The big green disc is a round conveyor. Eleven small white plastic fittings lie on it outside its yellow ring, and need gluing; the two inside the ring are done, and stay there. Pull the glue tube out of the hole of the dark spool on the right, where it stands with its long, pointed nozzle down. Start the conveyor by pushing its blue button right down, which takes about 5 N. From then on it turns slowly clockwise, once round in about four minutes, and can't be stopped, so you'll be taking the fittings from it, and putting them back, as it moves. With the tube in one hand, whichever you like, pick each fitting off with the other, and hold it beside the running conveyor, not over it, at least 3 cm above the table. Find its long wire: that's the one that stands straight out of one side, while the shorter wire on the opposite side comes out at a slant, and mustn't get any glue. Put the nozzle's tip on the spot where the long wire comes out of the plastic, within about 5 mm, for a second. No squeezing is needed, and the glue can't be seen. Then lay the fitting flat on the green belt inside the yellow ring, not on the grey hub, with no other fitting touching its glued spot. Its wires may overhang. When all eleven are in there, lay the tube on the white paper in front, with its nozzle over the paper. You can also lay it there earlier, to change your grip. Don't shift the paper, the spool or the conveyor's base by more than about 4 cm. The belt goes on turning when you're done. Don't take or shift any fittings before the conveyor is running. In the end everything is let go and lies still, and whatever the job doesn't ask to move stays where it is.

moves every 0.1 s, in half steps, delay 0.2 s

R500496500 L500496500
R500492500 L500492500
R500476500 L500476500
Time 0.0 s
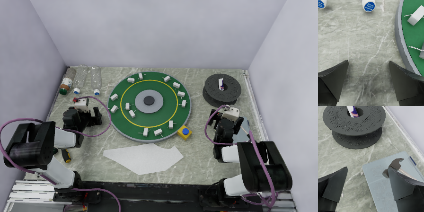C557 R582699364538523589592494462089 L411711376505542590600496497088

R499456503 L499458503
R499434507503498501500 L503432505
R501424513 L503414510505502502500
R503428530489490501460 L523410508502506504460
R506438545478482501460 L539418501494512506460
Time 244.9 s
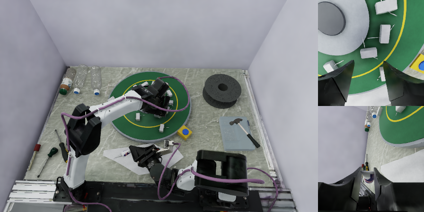C557 R473688322451509586535593510026 L498699370522588543594492468063

L495488516511492503500
L498488513508494502500
L499490510505496502500
L499490507
L502492504
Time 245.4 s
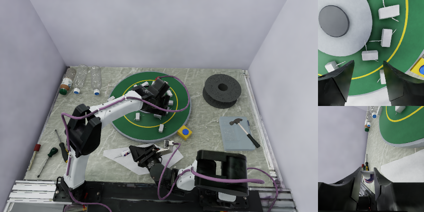C557 R473688322451509586535593510026 L498699371519586547596495471063

L504492503
L504492503
L504492503
L503494501
hold
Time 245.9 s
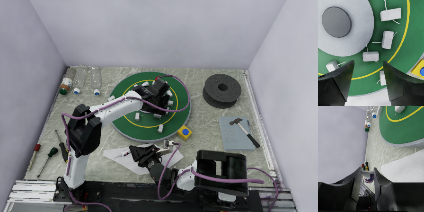C557 R473688322451509586535593510026 L498698372518586548596496472063

hold
hold
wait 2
L501502497498502501492
L501506497497502504492
L500520496493504508494
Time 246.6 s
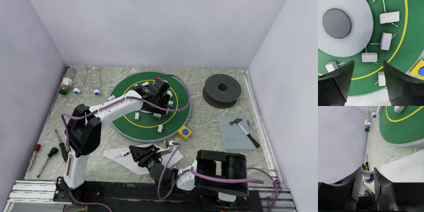C557 R473688322451509586535593510026 L498697372518585549596495472062

L496536493488506511500
L494556489487506514500
L491566487487506514500
L491556487490506510500
L493544488492506507500
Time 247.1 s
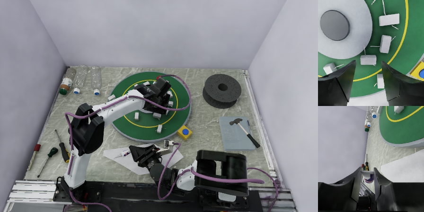C557 R473688322451509586535593510026 L499700373517587547596497472056

L494538489494504506500
L492538490494504506500
L491540489494504506495
L491542489496504505500
L491540489496504505493
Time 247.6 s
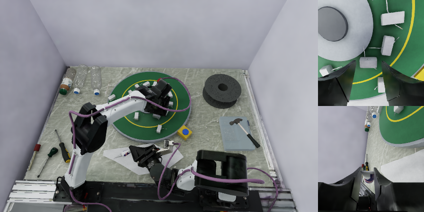C557 R473688322451509586535593510026 L499703373515588545596498471055

L492536490496504505500
L493528492496504502493
L493526492496504502495
L492528490496504505460
L491522491496504505460
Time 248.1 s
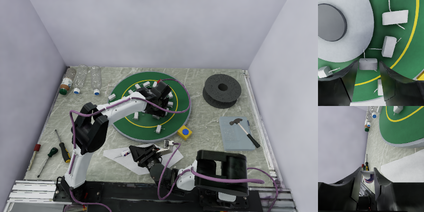C557 R473688322451509586535593510026 L498706372515588545596498471045

L493516492496504505462
L493508492495504503462
L493482492496502502462
L493456492
L493440492
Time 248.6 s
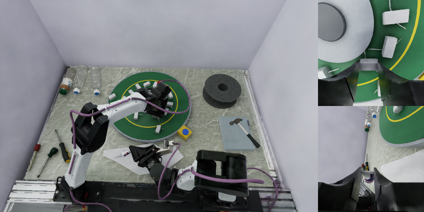C557 R473688322451509586535593510026 L498706372515588545595499470038

L495426496
L496438497
L493456495
L491470491
L492474493
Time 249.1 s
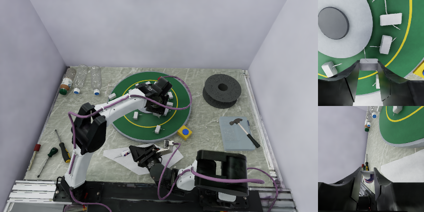C557 R473688322451509586535593510026 L498700372515589544595499469038

L495472496
L497472499
L501472502
L502474504
L504480503
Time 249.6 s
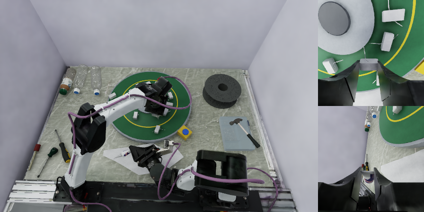C557 R473688322451509586535593510026 L497700371513590542595500469038

L501490502
L500500500
L500506500
L500508500
L500508500
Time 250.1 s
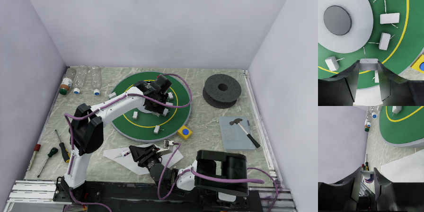C557 R473688322451509586535593510026 L497696371515589543595499469038

L500508500
L500508500
L500508500
L500508500
L500506500
L500506500
L500506500
L500506500
L496500502497506504490
L492492502496512505490
L479486507494528506490
L465482510490542508490
L443484517490550510490
L432482522490556510490
L434480521490560508490
L438480516491564505490
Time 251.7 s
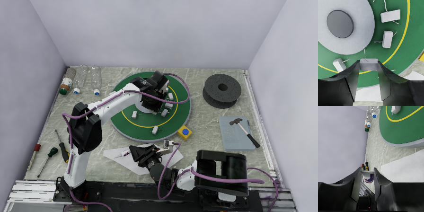C557 R473688322451509586535593510026 L493694373519591537588501453038

L443480513494568501490
L442482511494568501490
L442484511495568498490
L442486511496568497490
L442492511497568495490
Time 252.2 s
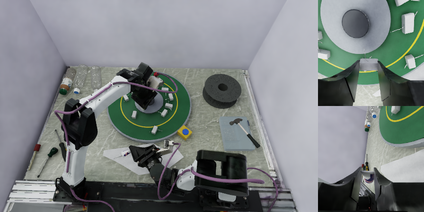C557 R473688322451509586535593510026 L480694378526593524567501426038

L444498510496568493490
L444504510497570490490
L446510509497570490490
L455526505496568489490
L463540500494566489490
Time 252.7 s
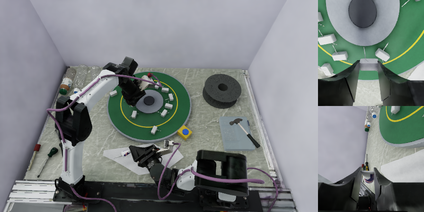C557 R473688322451509586535593510026 L467693382534593514537500407038

L481554494492550490490
L494560489491536491490
L503558485491522491490
L505562484490514494490
L505556488490508494490
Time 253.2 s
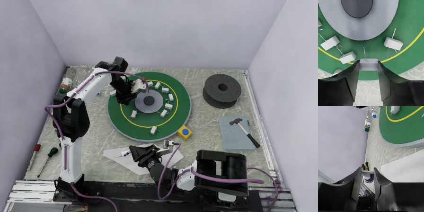C557 R473688322451509586535593510026 L461697385539592505508502400038

L505548493490504494490
L503540494490502494490
L501538490490502494490
L500536488488500495490
L499534487488500495490
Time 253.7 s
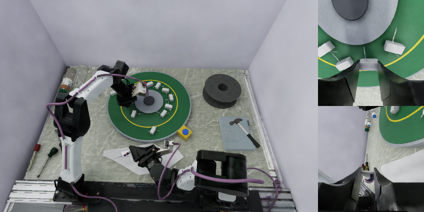C557 R473688322451509586535593510026 L461702385540591503504502400038

L500530488488500495490
L499528487488500495490
L498528488488500495490
L498528488488500495490
L496526489489500497490
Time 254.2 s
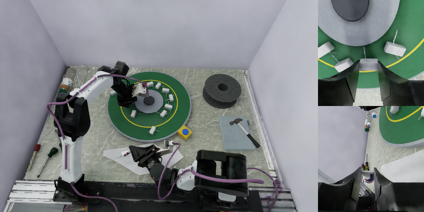C557 R473688322451509586535593510026 L461703385541591503504502400038

L498518492492500498490
L500506496497502499516
L503502496497502499516
L501502497497502499516
hold
